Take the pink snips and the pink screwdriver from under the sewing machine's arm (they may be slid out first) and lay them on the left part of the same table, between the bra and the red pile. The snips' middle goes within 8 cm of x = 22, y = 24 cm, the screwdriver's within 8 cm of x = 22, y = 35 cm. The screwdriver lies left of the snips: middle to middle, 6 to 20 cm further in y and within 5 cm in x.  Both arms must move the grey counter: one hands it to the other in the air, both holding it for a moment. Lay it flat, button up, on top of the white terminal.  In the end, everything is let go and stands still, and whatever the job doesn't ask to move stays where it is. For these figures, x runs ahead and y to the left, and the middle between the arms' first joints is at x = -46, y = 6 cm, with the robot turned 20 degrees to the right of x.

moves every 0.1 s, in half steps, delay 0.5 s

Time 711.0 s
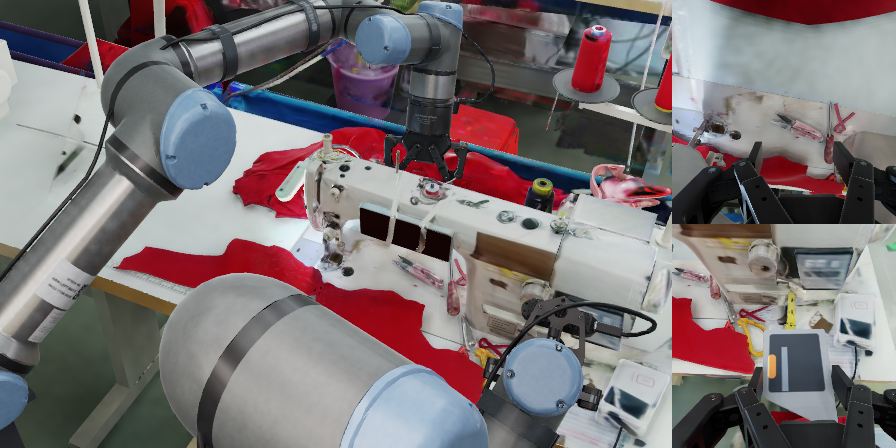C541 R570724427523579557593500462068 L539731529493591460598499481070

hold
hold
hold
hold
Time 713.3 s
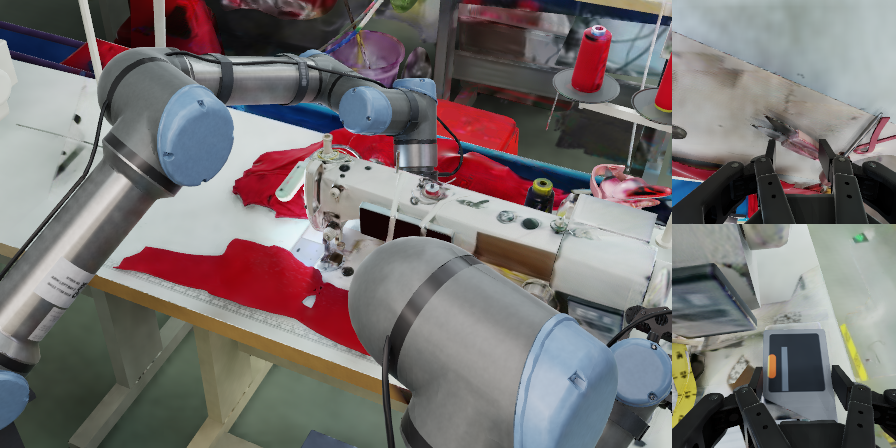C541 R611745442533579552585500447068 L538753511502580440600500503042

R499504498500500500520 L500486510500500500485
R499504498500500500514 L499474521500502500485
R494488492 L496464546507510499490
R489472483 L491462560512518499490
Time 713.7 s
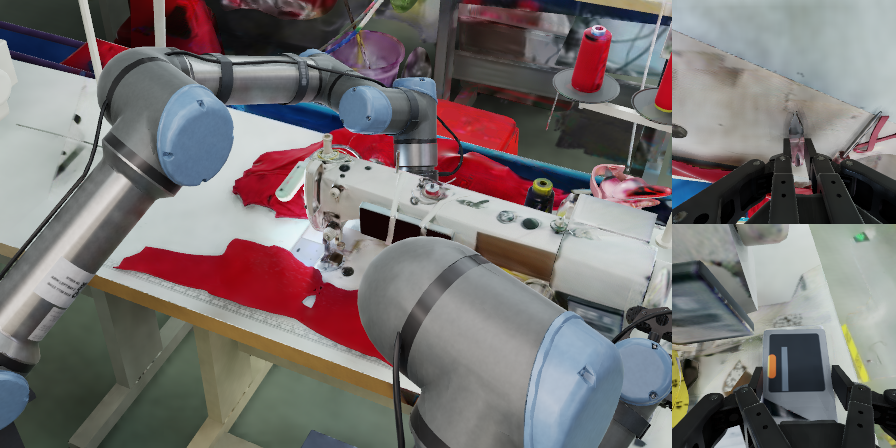C541 R612747443532579552585500447068 L538753511502580440600500503015

R479440466 L487462578519528498490
R473422455 L485460585519532498490
R463408440 L486466579519530498490
R462410431 L486472567514526499490
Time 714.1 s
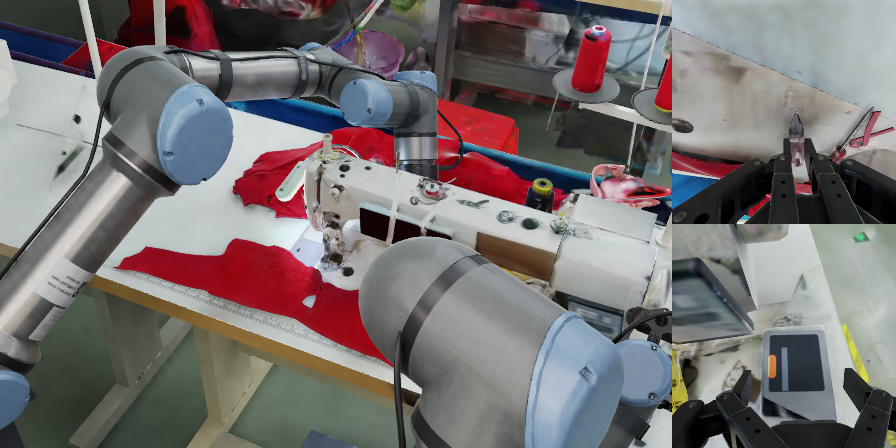C541 R612747443533579552585500447087 L538750513501580441600500502015

R460418429 L492482545512518499490
R463428433 L495488532507512499490
R472450451 L497498512
R480464465 L499500506
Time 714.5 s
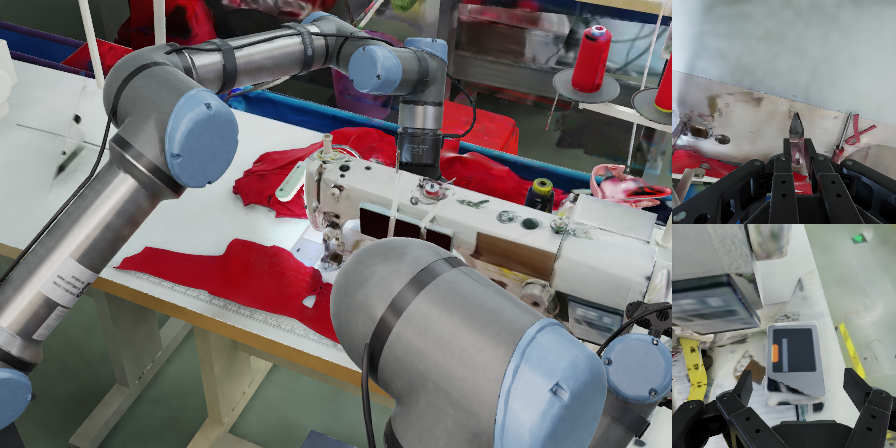C541 R608737436532579552585500447087 L536742527493587450599500485015

R491484485 L498504501
R497490492 L498504501
L498504501
L498504501
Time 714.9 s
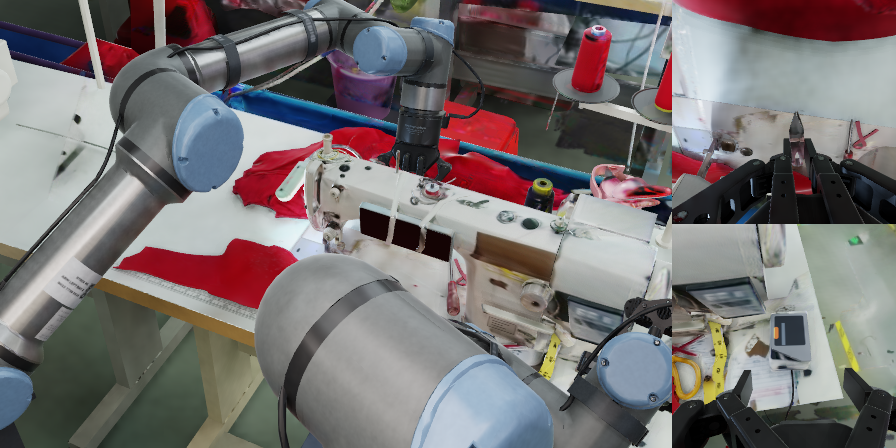C541 R601723424533579552585500447087 L534738535489590457597500475015

hold
hold
hold
hold
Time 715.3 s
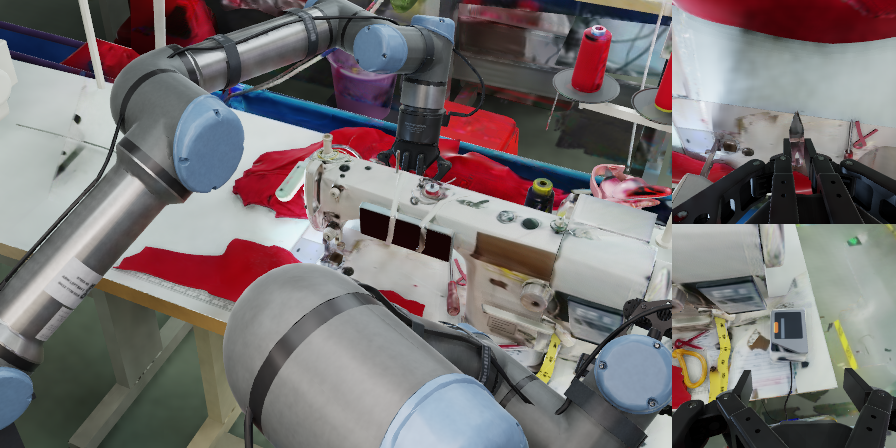C541 R599720421533579552585500447087 L534738535488590458597500474015

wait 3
L488498507500506500490
L475496514502514499490
L451488531502528499490
L433480542502538499490
L409474558502552499490
L395472567503558498490
L385470574503564498490
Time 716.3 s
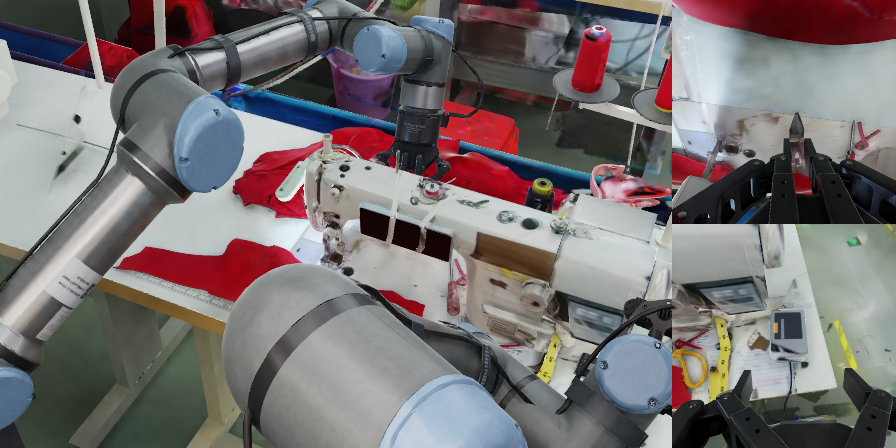C541 R599720421533579552585500447087 L533738536487590458596500472015

L387470573503564498490
L382474564502562499490
L375478551501560502490
L368488526499552506490
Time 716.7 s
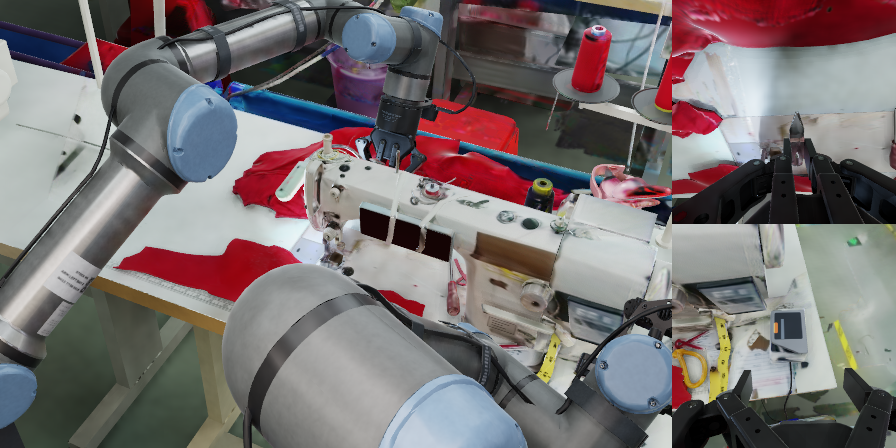C541 R599719421533579552585500447087 L517735546476590464583500444015

L367494507499546508490
L365502489496540511490
L365504483496538511490
L367512482497534512490
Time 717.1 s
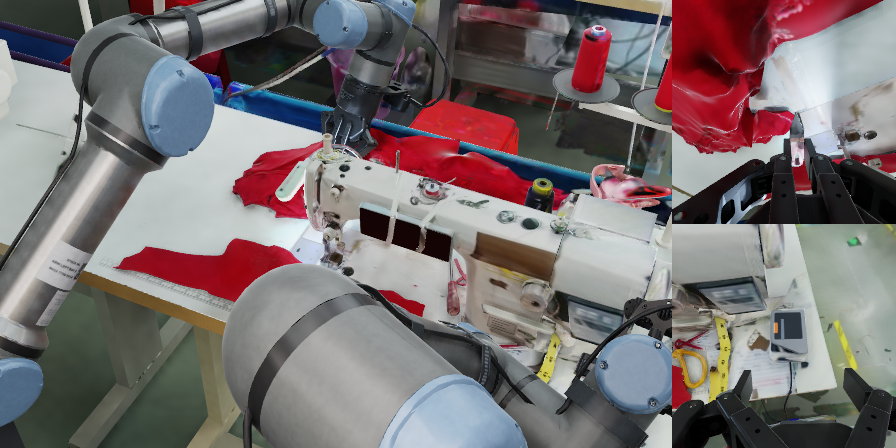C541 R599719421533579552585500447087 L498732556466591475558500419015

L368518483497534512490
L376538497498530514490
L382554508497528515490
L408568521500518513490
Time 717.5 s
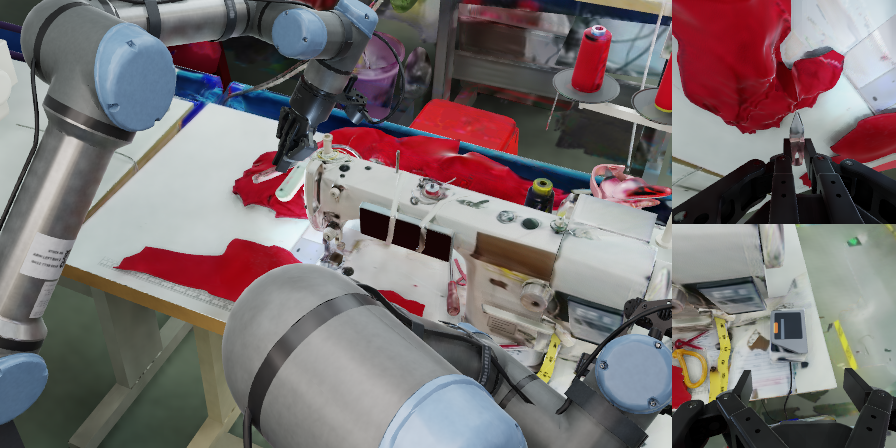C541 R599719421533579552585500447087 L473732557455588485532501405015

L428568525499512511490
L460556521499506506490
L474542512
L488528507
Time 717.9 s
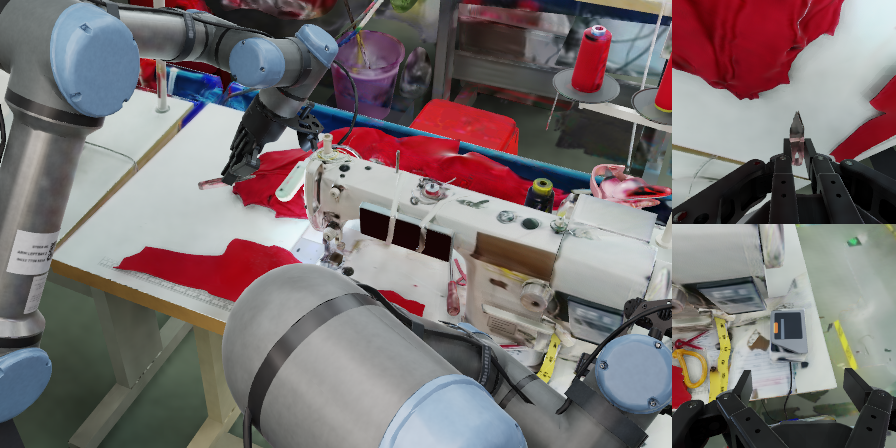C541 R599719421533579552585500447087 L449738555445583494512500401015

L489526506
L495516504
L498508501
hold
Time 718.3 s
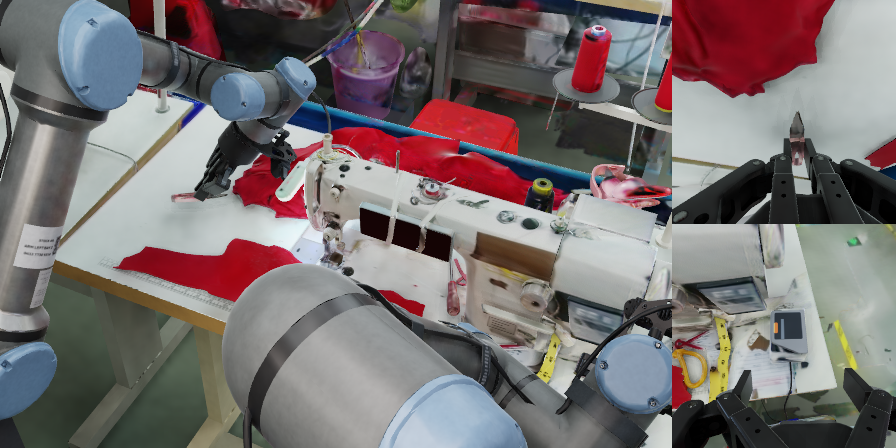C541 R599719421533579552585500447087 L437749559440580497504500400015

hold
hold
L500498500500500500521
L500498500500500500521
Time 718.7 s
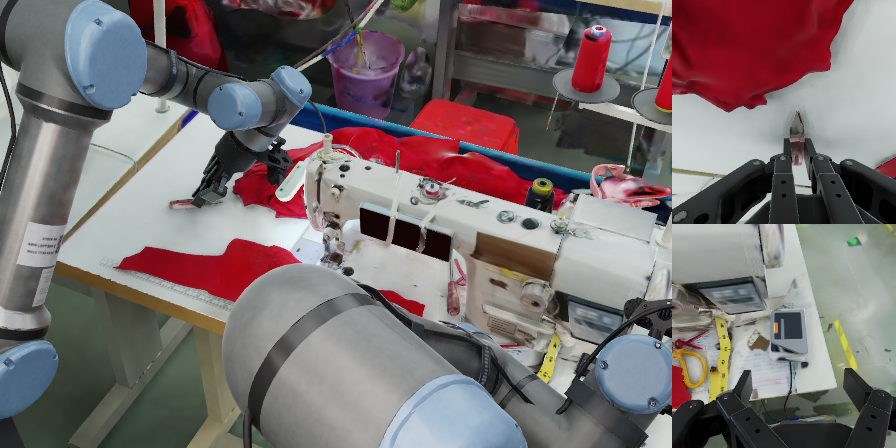C541 R599719421533579552585500447087 L436753560440580497504500400015

L500498500500500500521
L500498500500500500512
L504478499
L510458497
L539430498502494496500
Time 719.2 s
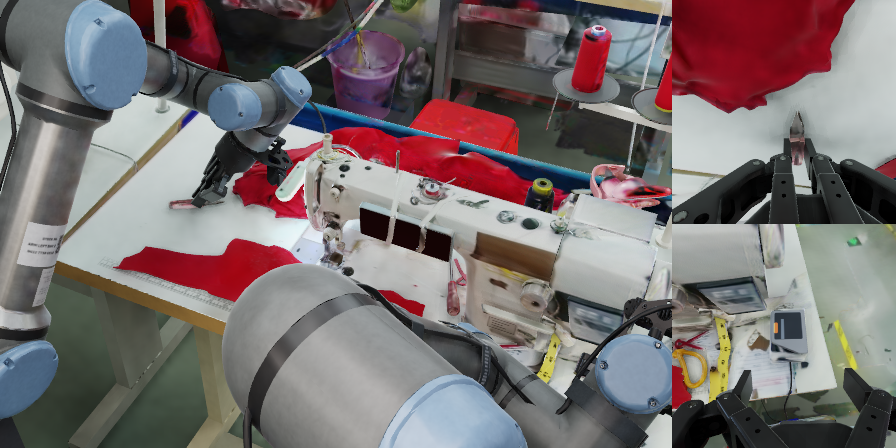C541 R599719421533579552585500447087 L436753560440580497504500400019

L560420496502490493500
L594422498504476489500
L609434497505466486500
L626456496506452485500
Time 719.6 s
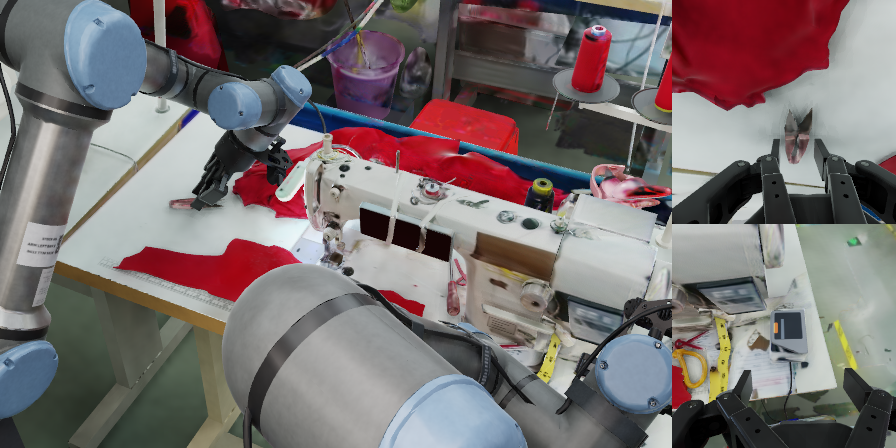C541 R599719421533579552585500447087 L436752559440580497504500400036

L629472493506446485500
L635484491507442487500
L635484491506442485500
L635490484504442489500
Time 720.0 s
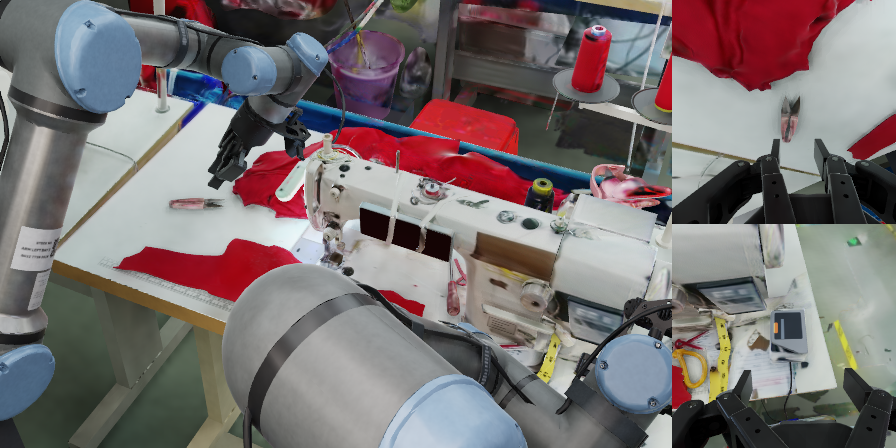C541 R599719421533579552585500447087 L451737559445583492517501401036

L632492478503442490500
L631500464501442494500
L627506455499442496500
L623514443497444500500
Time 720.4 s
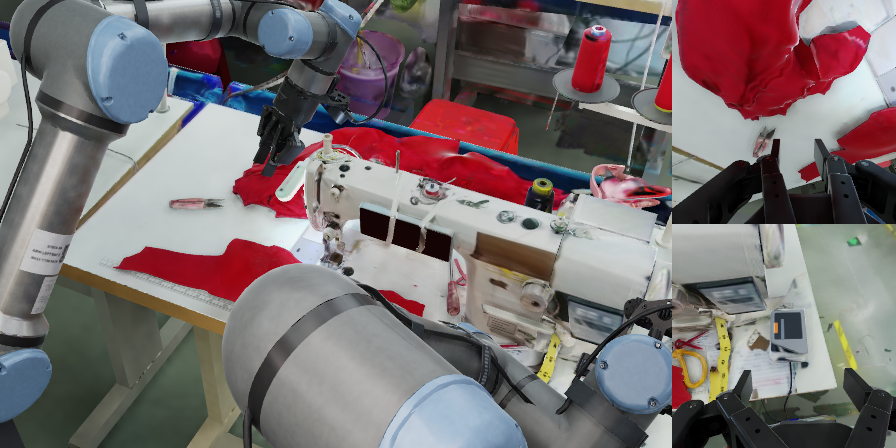C541 R599719421533579552585500447087 L472733558457588480546502411036

L618518436494446502500
L616520430492446503500
L616522430492448503500
L612522426492452503500
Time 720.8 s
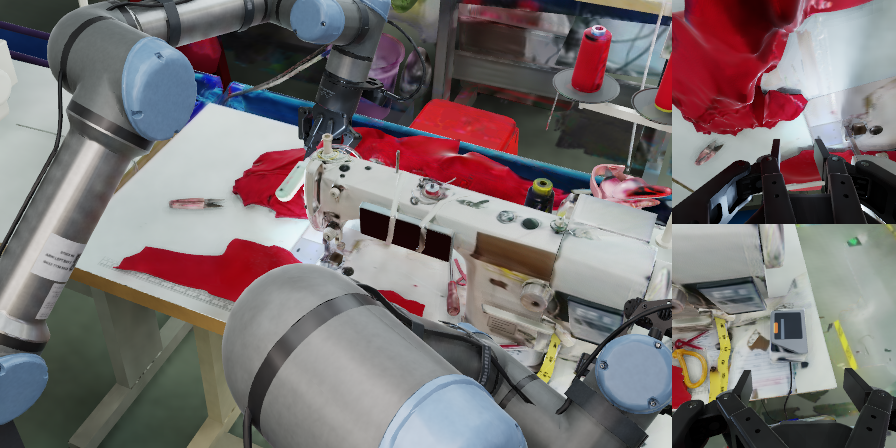C541 R599719421533579552585500447087 L496731553471590468575500434036

L610522423491456502500
L602522413490464503500
L598522408490468503500
L584520407488478501500
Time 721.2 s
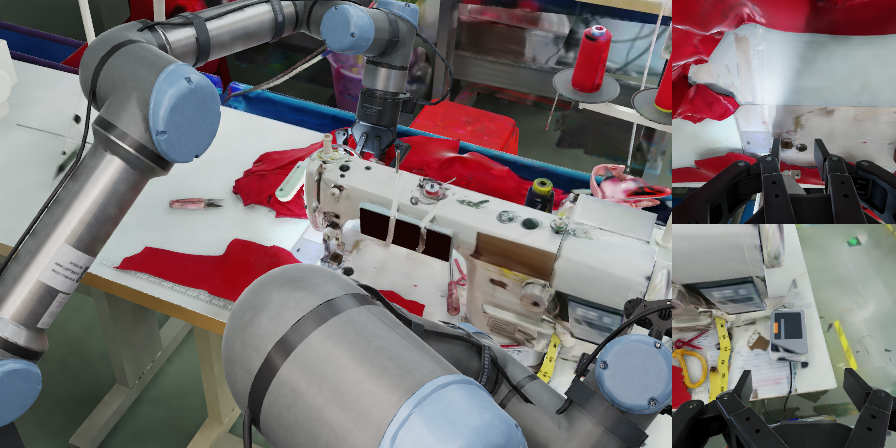C541 R599719421533579552585500447087 L517734542484589457593500464036

L574518412490484500500
L550514434492492499500
L536510452494494499500
L516504478
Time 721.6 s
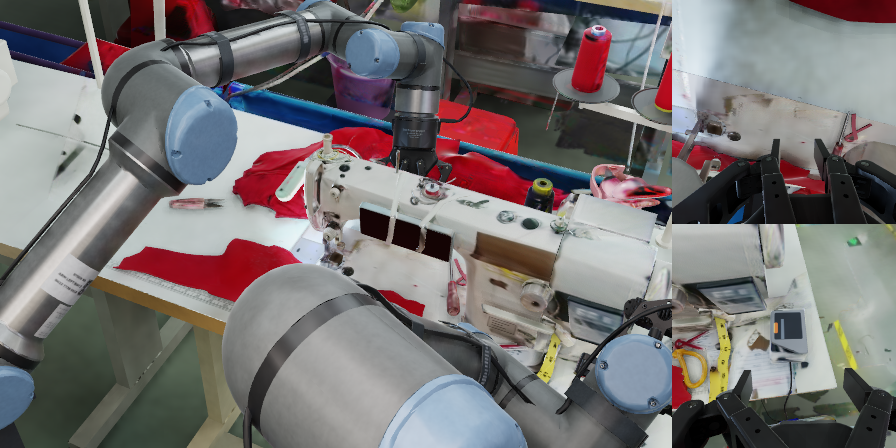C541 R599719421533579552585500447087 L537738527495586449599500490036

L507502489
hold
hold
hold
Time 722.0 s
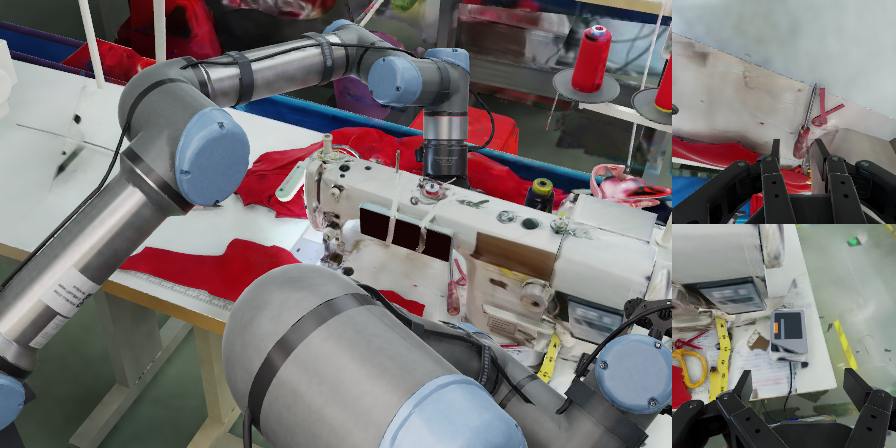C541 R599719421533579552585500447087 L549741513499583444600500499036

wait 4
L502510486493498501500
L502520473486498501500
L502532458478496502500
L503536452476496501500
L502534460482496499500
L501532472490498500500
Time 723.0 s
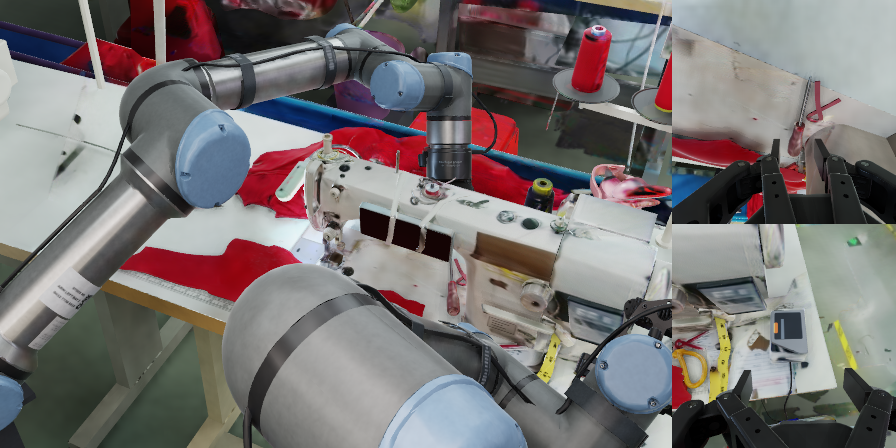C541 R599719421533579552585500447087 L550742511500582443600500500036

L500528480
L502522483
L501516489500500500464
L502504496500500500464
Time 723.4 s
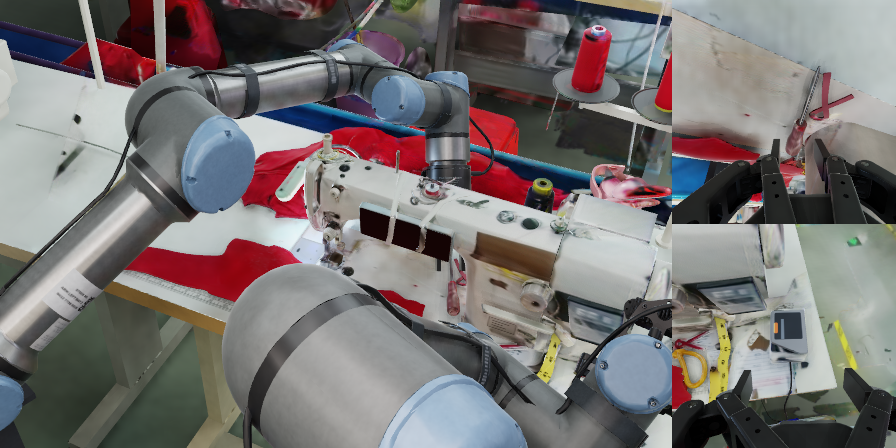C541 R599719421533579552585500447087 L551747504501574433600501503036

L502500499500500500466
L500500497500500500481
L502500499500500500484
L500498500500500500484
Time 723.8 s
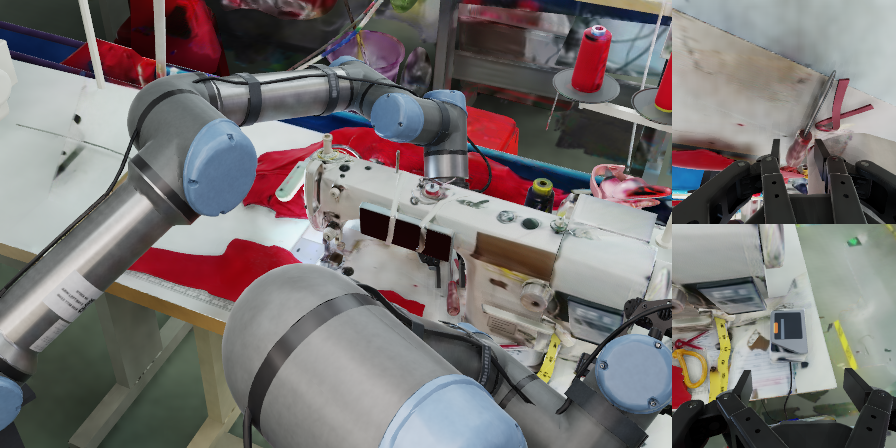C541 R599719421533579552585500447087 L551752500502572431600501504035

L498484514503500500484
L498470530504500499490
L488450560514508499490
L480440582520514497490
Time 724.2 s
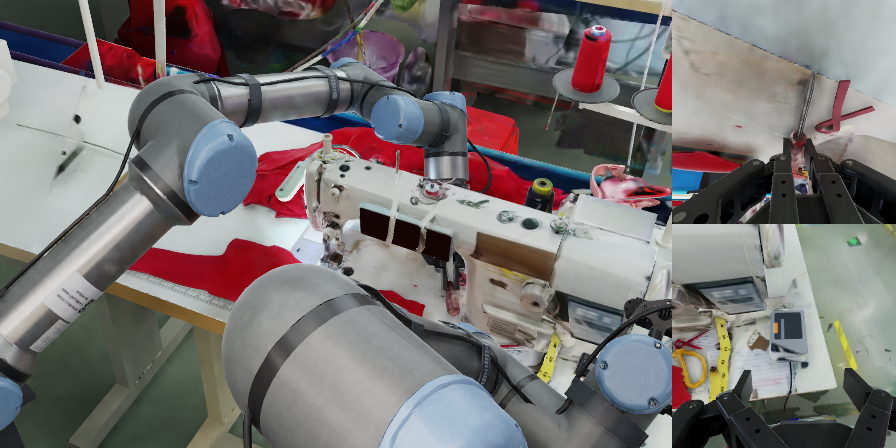C541 R599719421533579552585500447087 L551753500502572431600501504016

L466436603530522497490
L456438610532526495490
L457442602530526497490
L463448589526524498490
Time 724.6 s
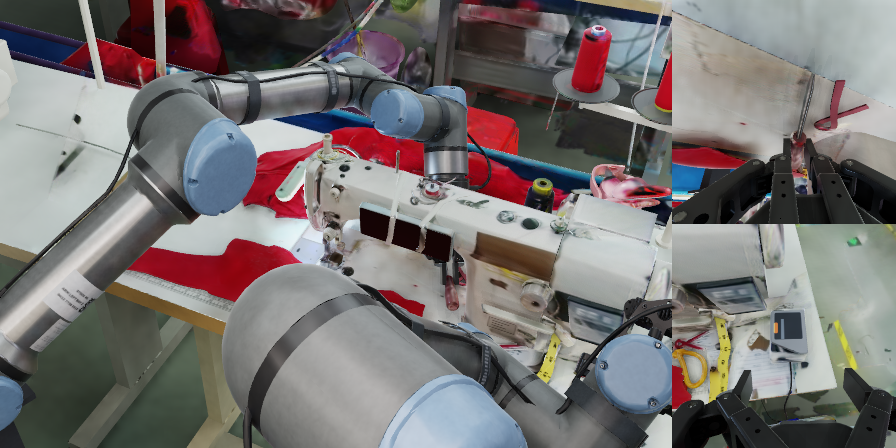C541 R599719421533579552585500447087 L550750503501573432600501503016

L477464561519516498490
L483476543513510497490
L493488521506504498490
L496490511
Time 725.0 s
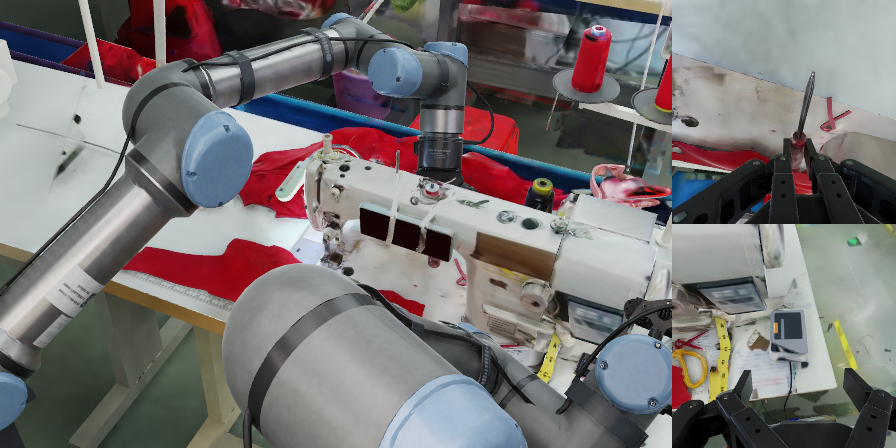C541 R599719421533579552585500447087 L544740521494584446599500489016

L500494503
hold
hold
L488496507500506500490
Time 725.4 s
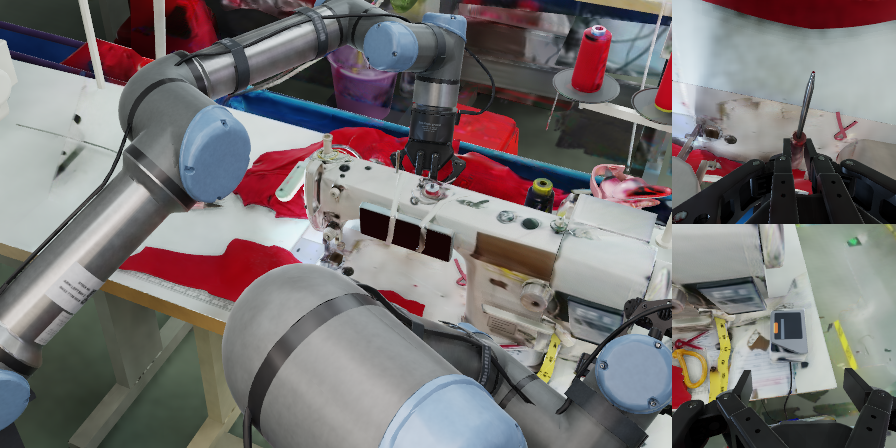C541 R599719421533579552585500447087 L540734531491590457598501480016

L475494517500512500490
L447490533502524499490
L429488545503534498490
L404486559505546496490
L396484568505550496490
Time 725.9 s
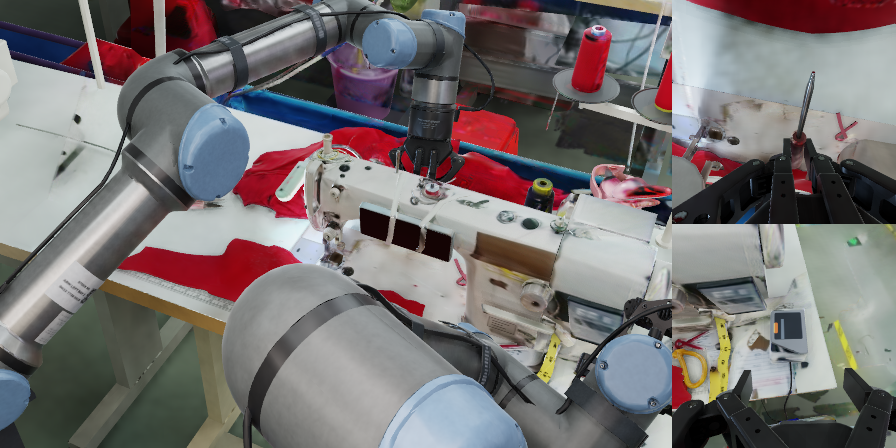C541 R599719421533579552585500447087 L539733532490590457598501479015

L387482573505554496490
L387482573505554496490
L386484571505556496490
L386484571505554496490
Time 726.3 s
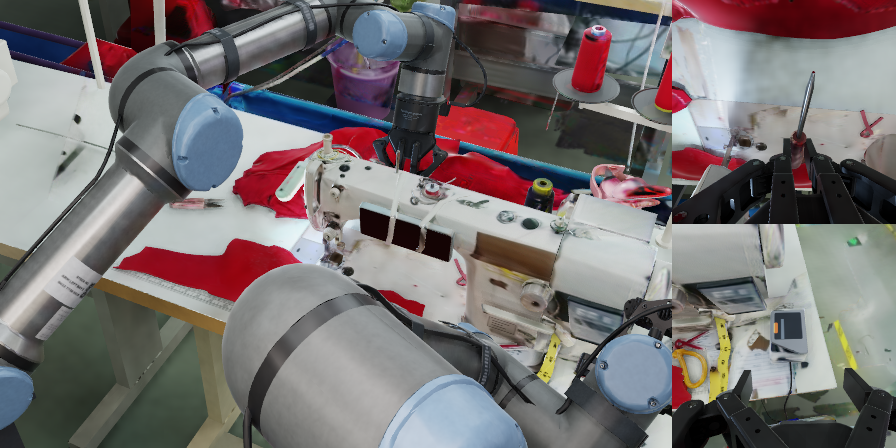C541 R599719421533579552585500447087 L529732538484590460593500463015

L378488554503552500490
L371494539501550504490
L366504510497544512490
L367510495495540516490
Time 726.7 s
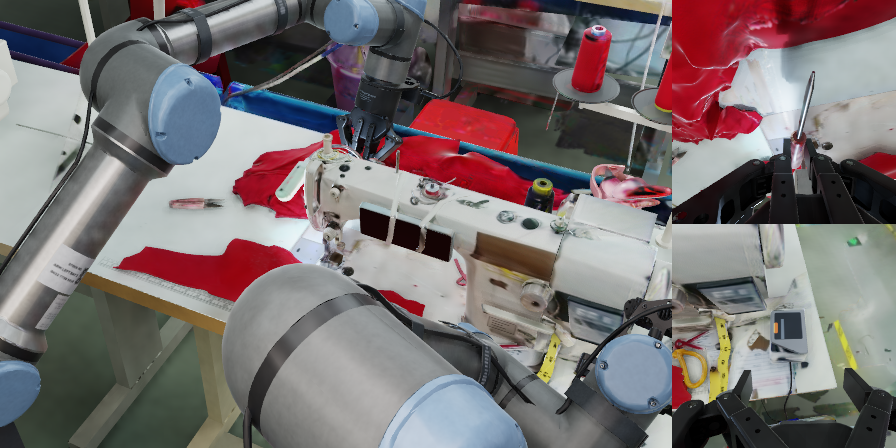C541 R599719421533579552585500447087 L509730551474592470575500434015

L367514482495536519490
L365512483493536518490
L367514485493534518490
L366516487493534518490
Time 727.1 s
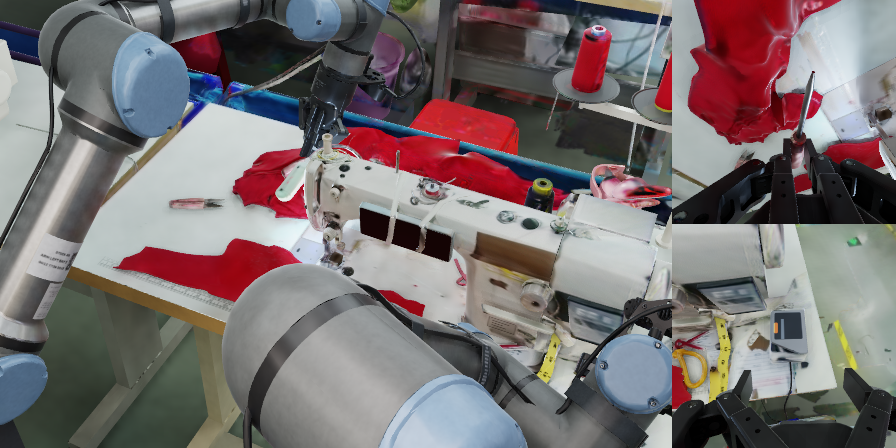C541 R599719421533579552585500447087 L486728560465592481550501413015

L370524499495530519490
L370528512495528519490
L380540535496520518490
L386546548498514517490
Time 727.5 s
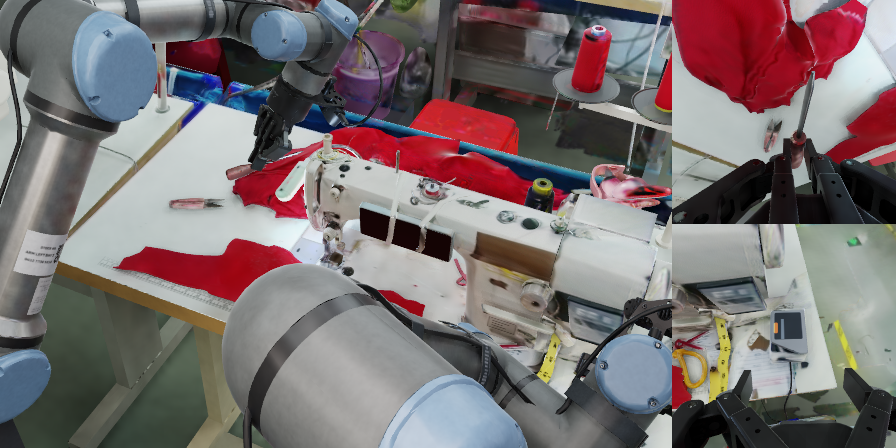C541 R599719421533579552585500447087 L462731557451586488527502404015

L401550562499506516490
L408552564498502514490
L435544550500500510490
L453538534499500506490
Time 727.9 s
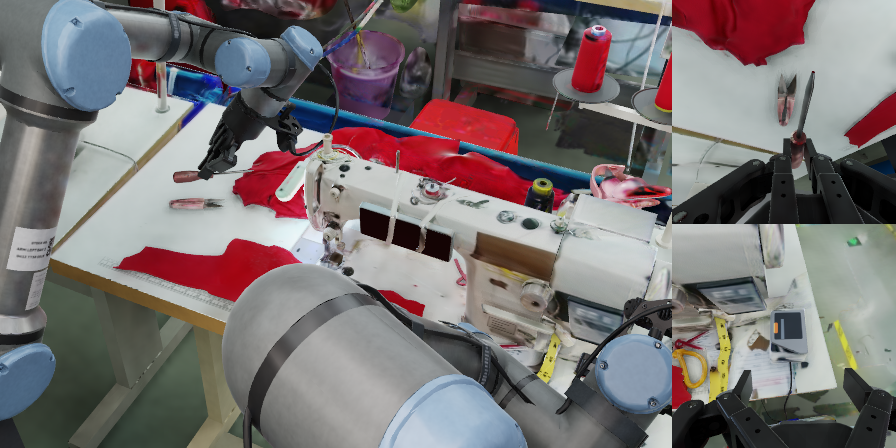C541 R599719421533579552585500447087 L438735558439579495509500400015

L474530515
L479528512
L486526505
L488526504
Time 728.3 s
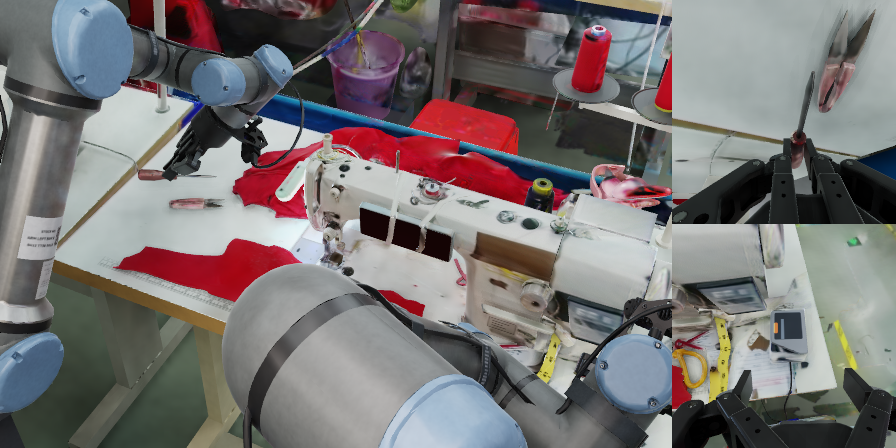C541 R599719421533579552585500447087 L420744569432573497504500400015

L493518501
L494510499
hold
hold
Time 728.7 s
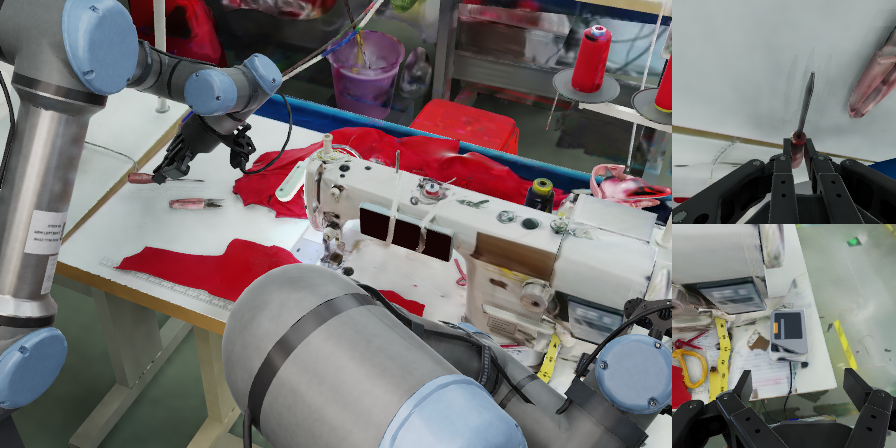C541 R599719421533579552585500447087 L415750573431572497504500400015

hold
hold
L500500500498500501522
L500500500498500501522
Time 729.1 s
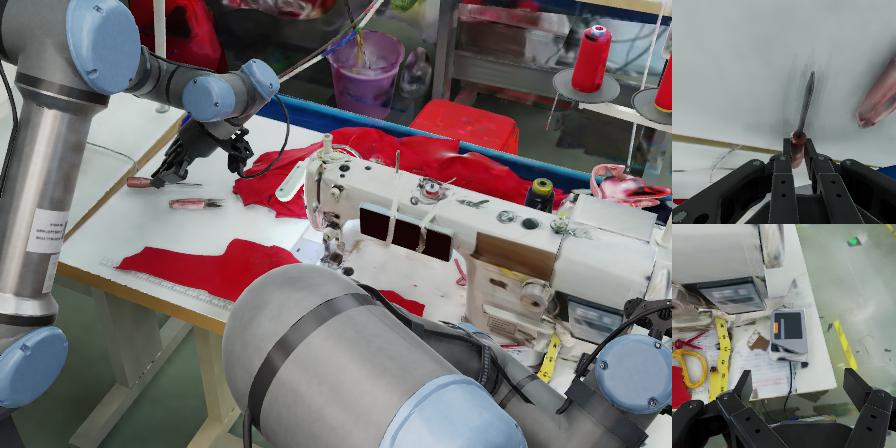C541 R599719421533579552585500447087 L414752573431572497504500400015

L500500500500500500522
L501500502503500500514
L506480498
L509458495
L528432484500500487500
L540420474500500477500
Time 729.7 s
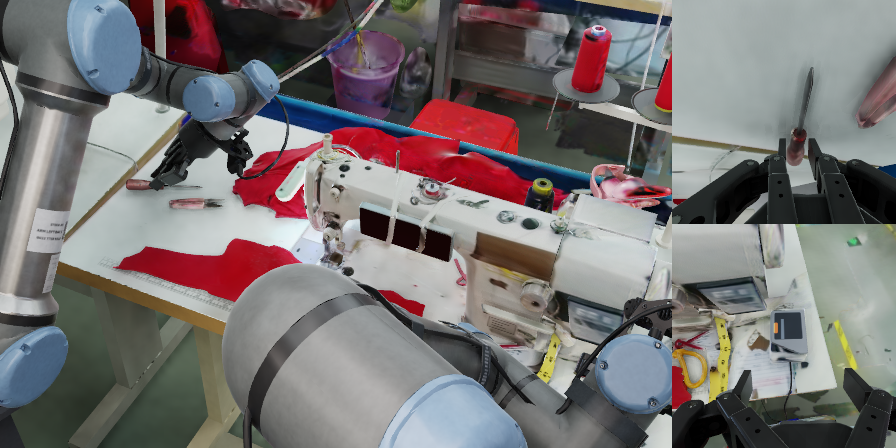C541 R599719421533579552585500447087 L414752573430572497504500400030

L551420465500502467500
L550430464501502469500
L539450472500500474500
L528464481501500482500
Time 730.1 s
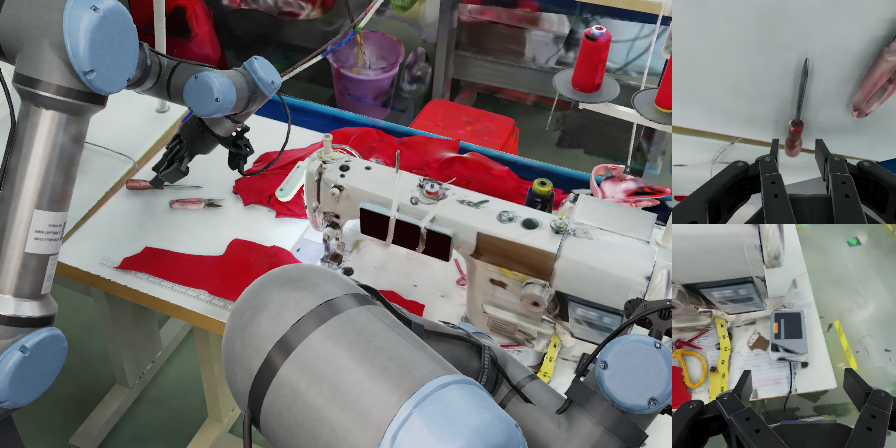C541 R599719421533579552585500447087 L415748572431572497504500400037

L511486491499500493500
L505492496
hold
hold
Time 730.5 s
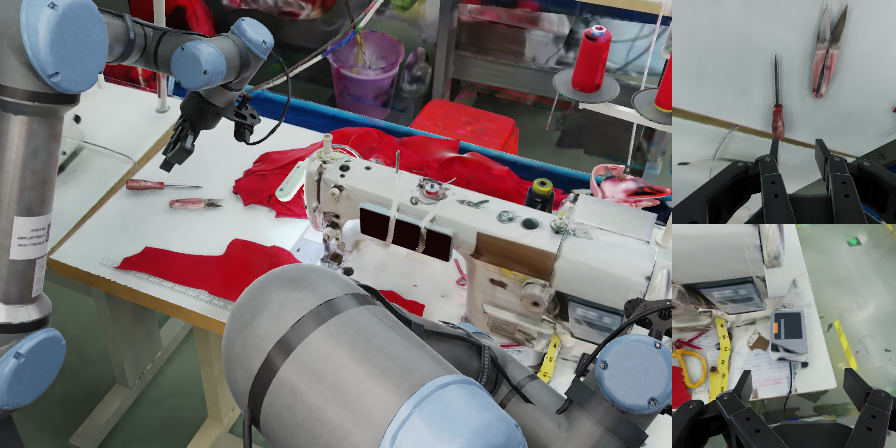C541 R599719421533579552585500447087 L423734566445583498504500400037

hold
hold
hold
hold
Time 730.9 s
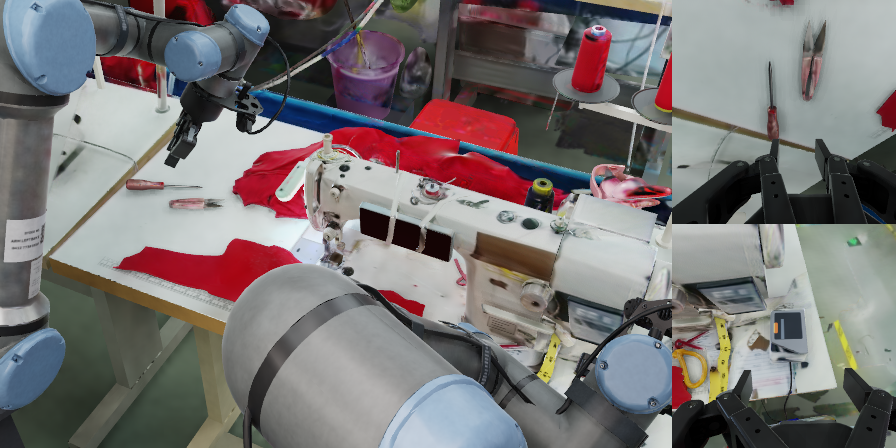C541 R599719421533579552585500447087 L425731564449586498504500400037

hold
hold
hold
hold
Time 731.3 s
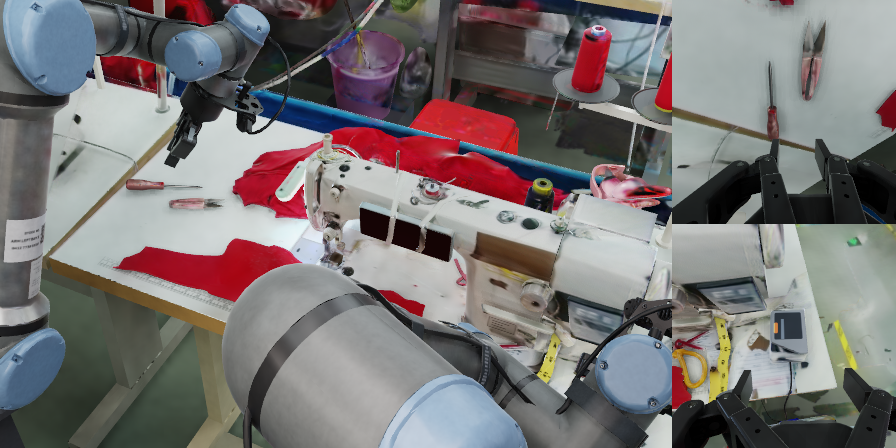C541 R599719421533579552585500447087 L426731565449586498504500400037

hold
hold
hold
hold
